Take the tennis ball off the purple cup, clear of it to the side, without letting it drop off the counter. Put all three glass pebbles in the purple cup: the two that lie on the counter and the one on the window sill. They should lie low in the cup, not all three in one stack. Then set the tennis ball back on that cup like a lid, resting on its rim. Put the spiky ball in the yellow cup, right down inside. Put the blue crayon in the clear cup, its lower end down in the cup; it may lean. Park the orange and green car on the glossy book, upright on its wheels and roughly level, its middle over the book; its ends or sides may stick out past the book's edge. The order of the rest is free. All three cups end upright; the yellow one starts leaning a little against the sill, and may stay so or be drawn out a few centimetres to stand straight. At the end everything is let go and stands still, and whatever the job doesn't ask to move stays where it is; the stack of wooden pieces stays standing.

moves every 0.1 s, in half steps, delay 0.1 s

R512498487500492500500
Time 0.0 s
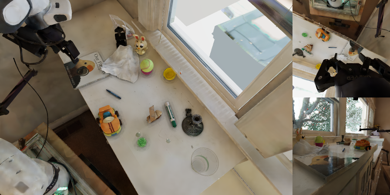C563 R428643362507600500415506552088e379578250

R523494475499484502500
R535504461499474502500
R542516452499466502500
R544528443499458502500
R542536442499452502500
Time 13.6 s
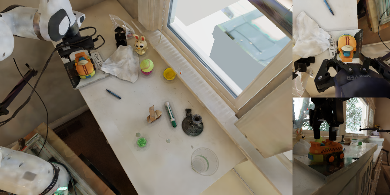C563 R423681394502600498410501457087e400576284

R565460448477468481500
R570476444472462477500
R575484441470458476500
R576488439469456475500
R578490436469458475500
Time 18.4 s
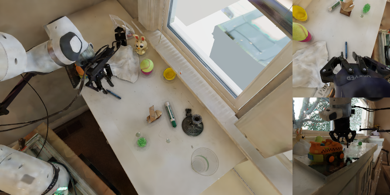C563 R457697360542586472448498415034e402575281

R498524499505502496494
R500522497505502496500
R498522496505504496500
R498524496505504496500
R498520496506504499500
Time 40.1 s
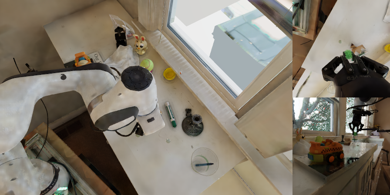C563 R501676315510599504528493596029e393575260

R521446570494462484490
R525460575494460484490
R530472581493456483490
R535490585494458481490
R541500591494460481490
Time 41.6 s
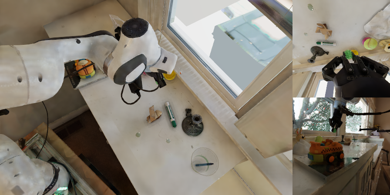C563 R515673361527595515457498590029e410576278

R535522602502466484490
R533524601503478490490
R534540586503488492490
R533550571504492495490
R528548550504496495490
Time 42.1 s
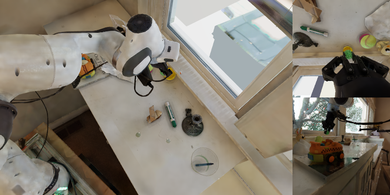C563 R520679375529594519445500583029e417579288

R525546538
R519538531
R515530528
R514524525
R511518523
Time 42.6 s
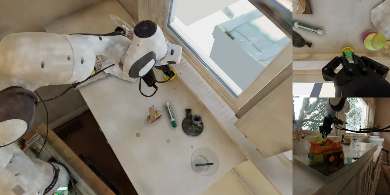C563 R523687378530594519445501583029e422583294

R510516520
R510514520
R510514520
R510514520
R506510519
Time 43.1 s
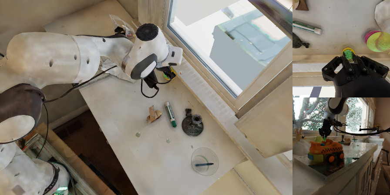C563 R525691379530594519445501583029e424584296

R504504518
R503500517
R503496517505498496490
R501496516505498496490
R501496516
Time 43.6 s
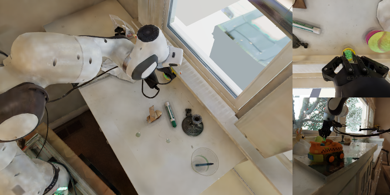C563 R526692379530593519444501583029e425585297

R499498512
R499500509
R498502503
hold
hold
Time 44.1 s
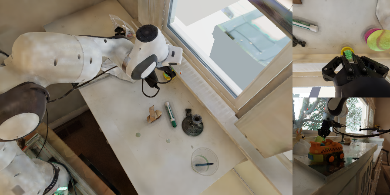C563 R526691381531593521444500583029e425585297

hold
hold
R498500499499500502540
R498500499499500502540
R498500499500500500540
R498502499500500500540
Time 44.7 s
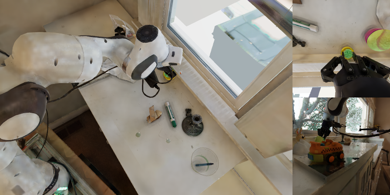C563 R526692381531593521444500583047e425585297

R492482494500500500534
R485462489500500500525
R476434482499500502515
R466412475498500503506
R448410480490500510500
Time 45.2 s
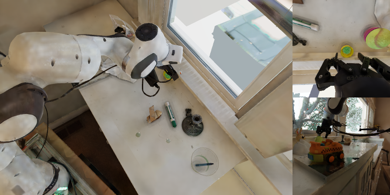C563 R525686381531592522444499583082e423583295

R436414486486500517500
R424436507480500525500
R420454526475500531500
R422474540475502534500
R433486545477506532500
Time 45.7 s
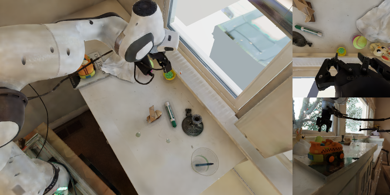C563 R511675382516598512441499581082e419581292

R452496542480506525500
R469506537482508519500
R478510531485508514500
R481510526486508512500
R485508521490508510500
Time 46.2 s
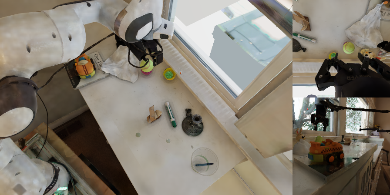C563 R502675388503600504440499580082e421583297

R488504516491510509500
R492506511492510504500
R495508506493510503500
R496512505494508501500
R498514503494508501500
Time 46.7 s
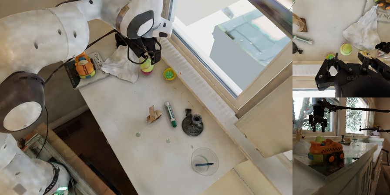C563 R500677390500600502440498580082e423585300

R500510503496508499500
R500506503496508499500
R502502501497508498500
R503500502497510498500
R503498502497510498500
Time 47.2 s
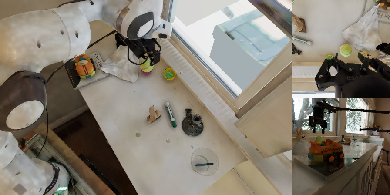C563 R499679390499600501440499580082e423586301

R503498502497508498500
R504498501497506498500
R506498499
R507500497
R506500495
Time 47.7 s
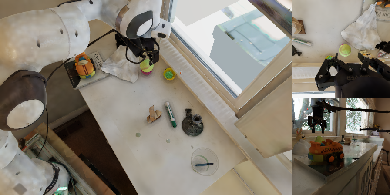C563 R499679391499600501444499583082e423586301

R505500494
R503500492
R501498496
hold
hold
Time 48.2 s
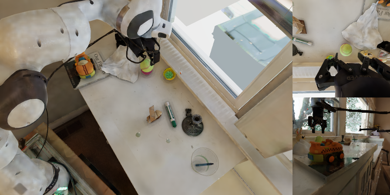C563 R500679391500600500443500582082e423586302

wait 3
R501520498
R500538497
R501540498
R501546498
R502544501
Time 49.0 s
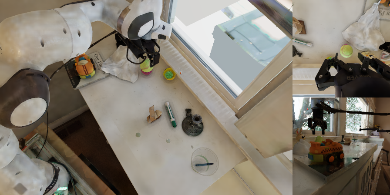C563 R499683390499600498443501582082e424587303

R502542501
R502536501
R500532500
R500528500
R500526500
